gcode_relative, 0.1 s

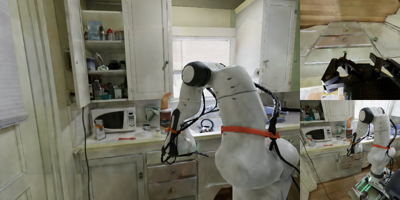R 500 -94 -70, 49 -11 -87, 37 92 9, 88. Camera -92 417 440, 86 -51 -10, -51 -86 -4

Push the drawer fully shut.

G91 G1 X-0.1 Y-0.3 Z-0.4
